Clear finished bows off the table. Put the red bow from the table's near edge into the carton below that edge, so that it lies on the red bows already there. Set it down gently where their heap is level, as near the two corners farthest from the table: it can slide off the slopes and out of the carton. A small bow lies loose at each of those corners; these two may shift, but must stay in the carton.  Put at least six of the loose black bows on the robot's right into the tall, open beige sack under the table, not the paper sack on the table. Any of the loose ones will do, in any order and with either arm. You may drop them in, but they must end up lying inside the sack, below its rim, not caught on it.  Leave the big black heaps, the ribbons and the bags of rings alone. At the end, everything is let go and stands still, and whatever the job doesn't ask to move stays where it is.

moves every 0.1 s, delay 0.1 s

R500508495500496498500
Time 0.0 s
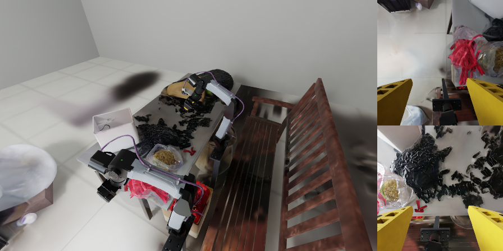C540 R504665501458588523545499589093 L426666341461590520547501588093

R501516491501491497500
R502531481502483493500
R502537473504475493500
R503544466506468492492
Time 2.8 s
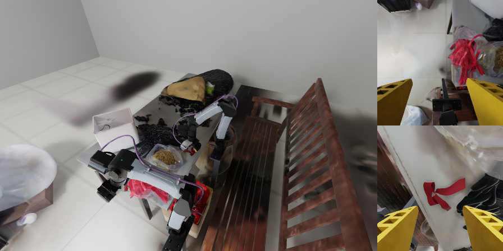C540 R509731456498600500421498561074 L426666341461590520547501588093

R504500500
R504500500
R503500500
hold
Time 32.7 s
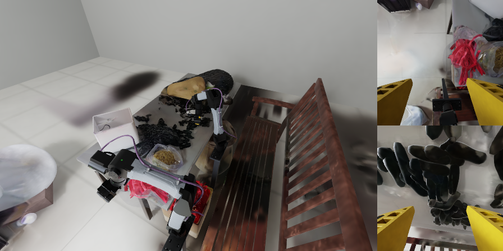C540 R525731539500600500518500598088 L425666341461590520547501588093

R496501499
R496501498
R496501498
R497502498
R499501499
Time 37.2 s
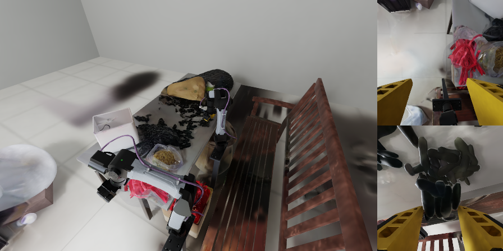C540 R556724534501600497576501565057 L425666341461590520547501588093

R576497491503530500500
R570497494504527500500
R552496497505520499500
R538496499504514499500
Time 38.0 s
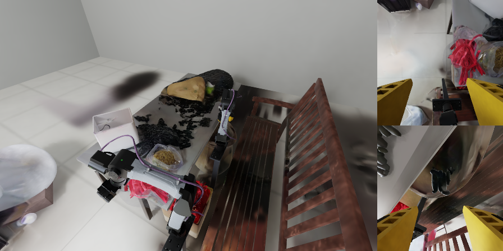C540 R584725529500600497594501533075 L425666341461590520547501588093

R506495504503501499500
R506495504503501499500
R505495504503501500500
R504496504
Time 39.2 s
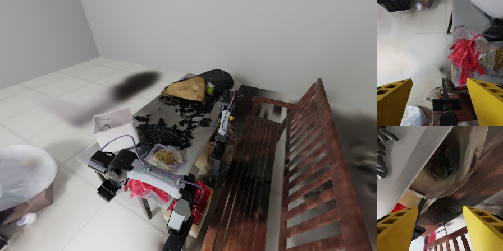C540 R585724530500600500595500532075 L425666341461590520547501588093

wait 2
R491500505501504500500
R483500510502507499500
R465500521503515499500
R451499529505522499500
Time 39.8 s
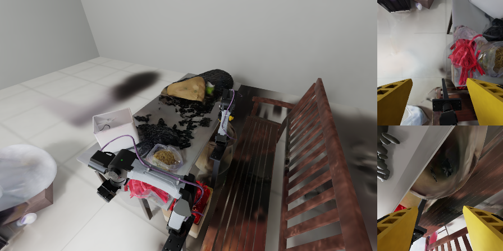C540 R581724532501600501596499528075 L425666341461590520547501588093

R439500538506529499500
R435504540506536499500
R433508542505540499500
R434513541504542499500
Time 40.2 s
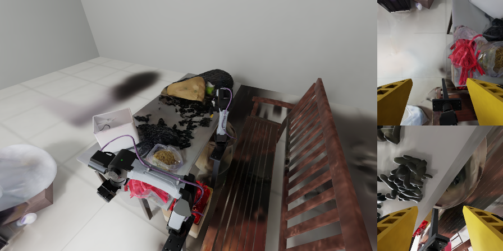C540 R556720547502599511600498502075 L425666341461590520547501588093

R436514541504544498500
R437513541504544498500
R438515539504545497500
R440518535504546496500
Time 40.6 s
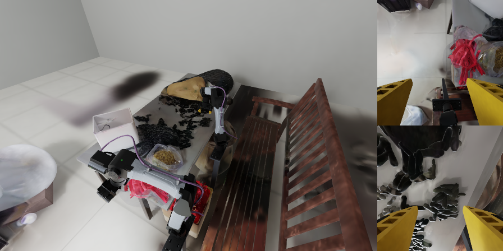C540 R534719562504598519596502472075 L425666341461590520547501588093

R451530523500542495500
R461539516498538495500
R478542505495530494500
R489539500495524493500
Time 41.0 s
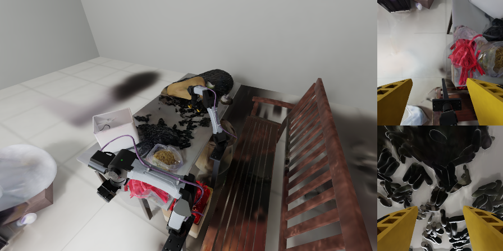C540 R515725574509597523580507440075 L425666341461590520547501588093

R500531494494517493500
R505524491495511493500
R506521489494506493500
R506521488494504492500
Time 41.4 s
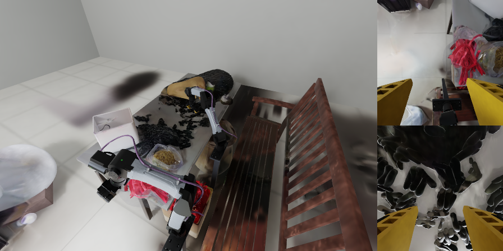C540 R514726575511597522574508433075 L425666341461590520547501588093

R506521488494503493500
R505521489494502493500
R504520490494501494500
R504516492495501495500
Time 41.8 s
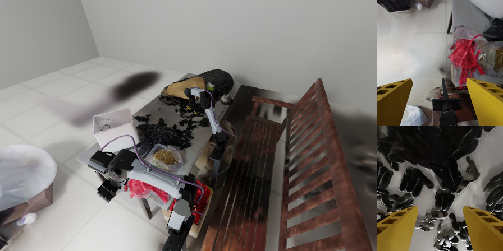C540 R514729573515597519573503431075 L425666341461590520547501588093

R503508495497500497500
R502500499
R501498500
R500497501
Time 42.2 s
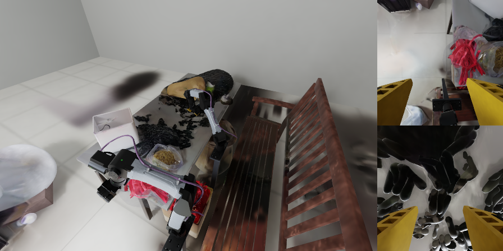C540 R515732571518597516572498431075 L425666341461590520547501588093

R499498501
R499498501
R499498501
R499498501
R499498501
R499498501
R499498501
R499498501
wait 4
R500505501501500500500
R500511502501500499500
R500517502
R500523502
R500527502
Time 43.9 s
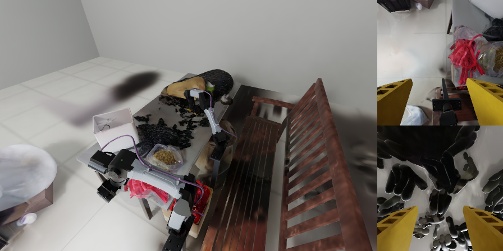C540 R515733572518597517572499431075 L425666341461590520547501588093

R500528502
R499524503502500499495
R500520503501500499495
R500517503501500499491
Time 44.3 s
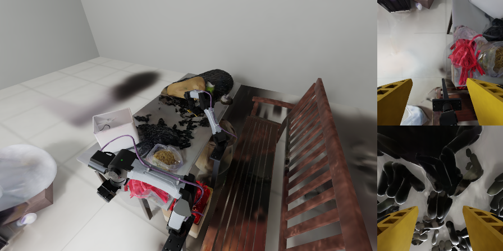C540 R515736572518597517572499431071 L425666341461590520547501588093

R500516502501500499491
R500515502501500499491
R500515501501500499491
R500513501500500499491
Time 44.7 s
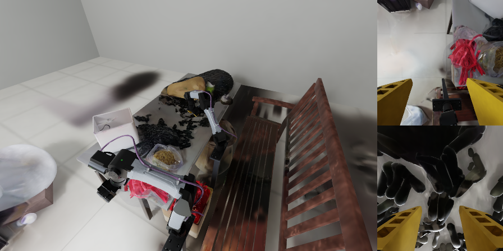C540 R515737572518597518572499431058 L425666341461590520547501588093

R500509501500500499491
R500504501500500500491
R500500501501500500491
R500499500500500500491
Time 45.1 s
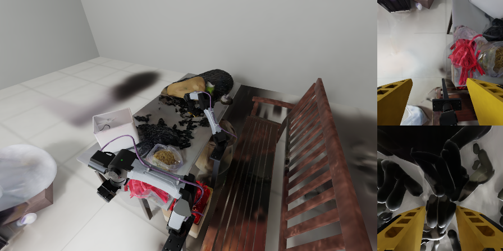C540 R515740572519597518572499431048 L425666341461590520547501588093

R500498499500500500495
R500498499500500500495
R500498499500500500495
R500498499500500500506
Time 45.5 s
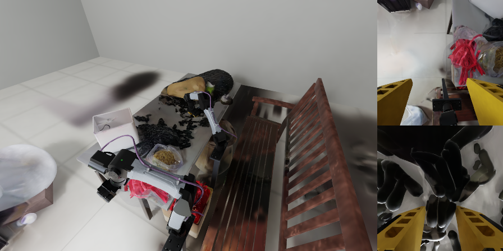C540 R515740572519597518572499431048 L425666341461590520547501588093

R500498499
R500498499
R500498499
R500498499
R500498499
R500498499
R500498499
R500498500
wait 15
R500487500499499501500
R500476499498498501500
R501456500497496502500
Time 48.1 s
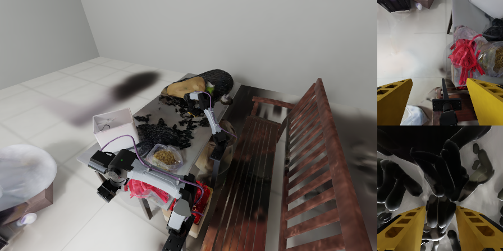C540 R516739572520597517573497431048 L425666341461590520547501588093

R501441500497494504500
R515447493495492504500
R530460483493491504500
R556478473492491504500
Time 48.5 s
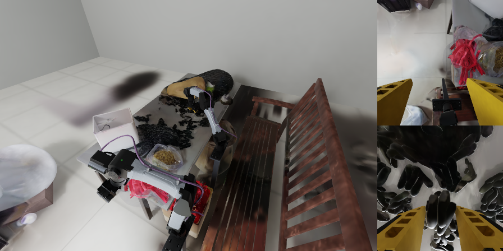C540 R517723572516597517577499437048 L425666341461590520547501588093

R572492469492490504500
R578501470494489506500
R574502480498487508500
R570503484500485509500
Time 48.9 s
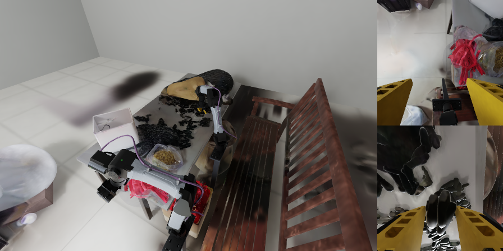C540 R545722557515599503580490441048 L425666341461590520547501588093

R570503485501484509500
R571503484501483509500
R572503482501483509500
R567503483501483508500
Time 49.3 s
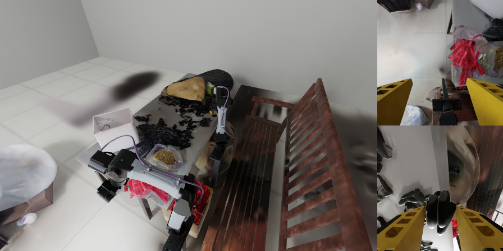C540 R571723548509600498586491449047 L425666341461590520547501588093

R562504484502483508500
R545503490502485506500
R532502494503487505500
R514501500504490504520
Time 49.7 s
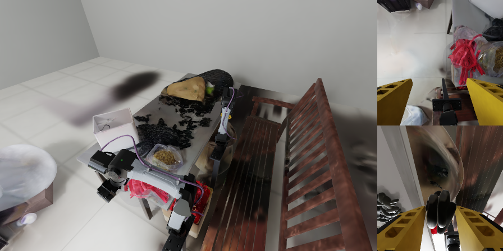C540 R591724542505600496590494457047 L425666341461590520547501588093

R503501504504492504520
R498501505504495504512
R498501505504497504500
R498501505504499503500
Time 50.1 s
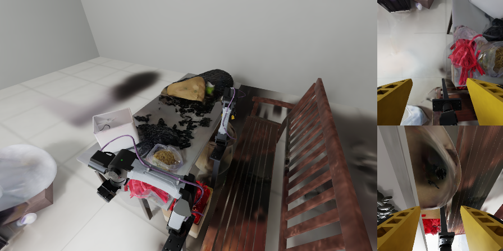C540 R591724541504600496593495463066 L425666341461590520547501588093

R499501505504500503500
R500501505503500502500
R501501504503500501500
R501500504
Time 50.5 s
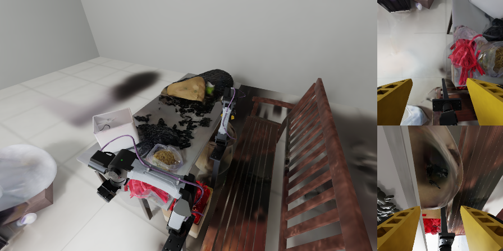C540 R591724542501600497593498464066 L425666341461590520547501588093

R501500503
R501499502
hold
hold
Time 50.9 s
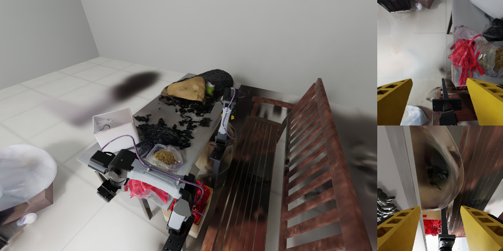C540 R591724543501600499593499464066 L425666341461590520547501588093

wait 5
R492500504500499500500
R483500508500497500500
R466499518501494500506
R451499527501492500506
R437499536502490500508
